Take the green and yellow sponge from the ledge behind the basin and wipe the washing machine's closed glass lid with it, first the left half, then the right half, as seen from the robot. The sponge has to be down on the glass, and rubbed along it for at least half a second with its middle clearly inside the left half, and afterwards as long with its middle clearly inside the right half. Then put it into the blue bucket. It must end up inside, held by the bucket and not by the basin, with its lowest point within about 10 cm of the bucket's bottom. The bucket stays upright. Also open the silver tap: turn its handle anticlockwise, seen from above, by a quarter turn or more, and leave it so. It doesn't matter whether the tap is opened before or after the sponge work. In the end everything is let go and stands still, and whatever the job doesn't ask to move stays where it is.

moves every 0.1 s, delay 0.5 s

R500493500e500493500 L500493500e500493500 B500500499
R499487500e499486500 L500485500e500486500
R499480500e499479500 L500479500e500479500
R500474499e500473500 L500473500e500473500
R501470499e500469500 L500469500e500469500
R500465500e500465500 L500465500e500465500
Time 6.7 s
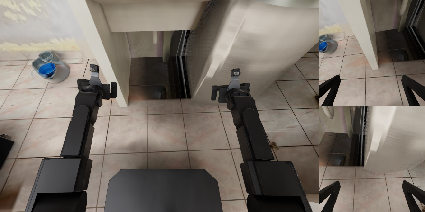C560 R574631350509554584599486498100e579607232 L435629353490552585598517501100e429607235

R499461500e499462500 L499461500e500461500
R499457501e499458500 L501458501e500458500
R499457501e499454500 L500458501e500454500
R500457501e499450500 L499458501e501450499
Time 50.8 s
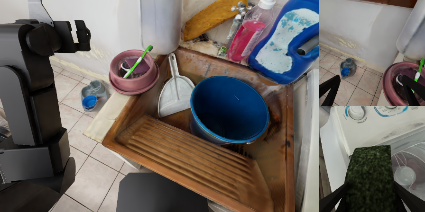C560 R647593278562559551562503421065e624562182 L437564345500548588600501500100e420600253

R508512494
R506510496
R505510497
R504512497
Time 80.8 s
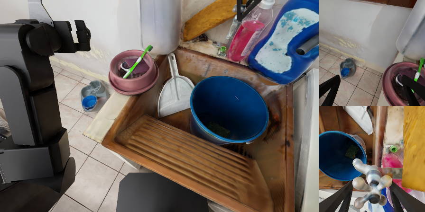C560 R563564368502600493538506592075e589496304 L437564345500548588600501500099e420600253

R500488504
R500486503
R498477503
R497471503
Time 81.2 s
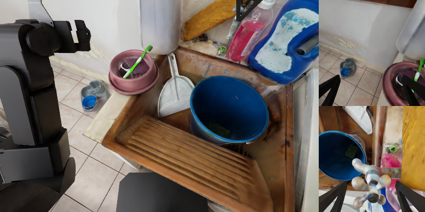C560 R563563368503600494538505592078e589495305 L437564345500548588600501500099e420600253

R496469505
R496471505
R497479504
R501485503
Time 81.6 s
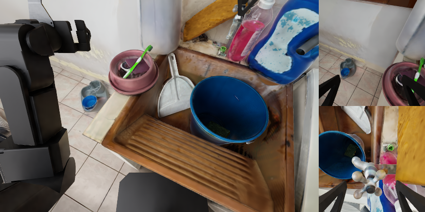C560 R563559369504600494539504592078e587493304 L437564345500548588600501500099e420600253

R502494501
R502499501
hold
hold
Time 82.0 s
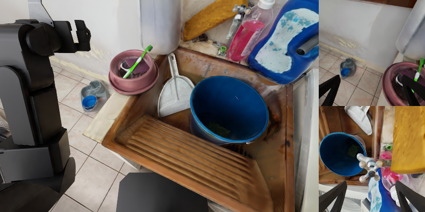C560 R562548370502600494538504592078e585489304 L437564345500548588600501500099e420600253

hold
hold
hold
hold
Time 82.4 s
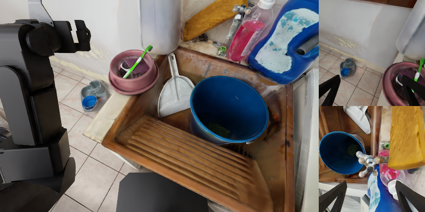C560 R562546371504600495539503592078e582486304 L437564345500548588600501500099e420600253

hold
hold
hold
hold
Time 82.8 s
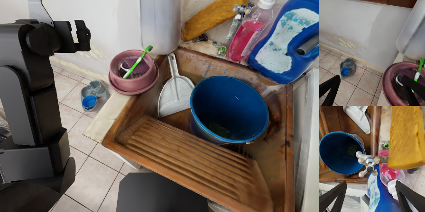C560 R562546371504600495539503592078e582486304 L437564345500548588600501500099e420600253

hold
hold
hold
hold
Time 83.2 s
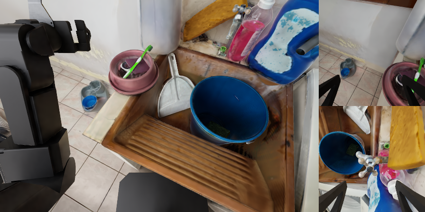C560 R562546371504600495539503592078e582486304 L437564345500548588600501500099e420600253

hold
hold
hold
hold
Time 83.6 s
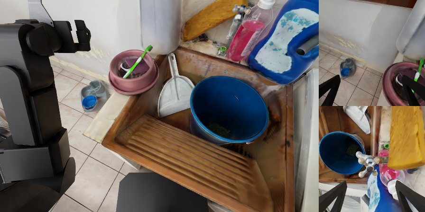C560 R562546371504600495539503592078e582486304 L437564345500548588600501500099e420600253

done
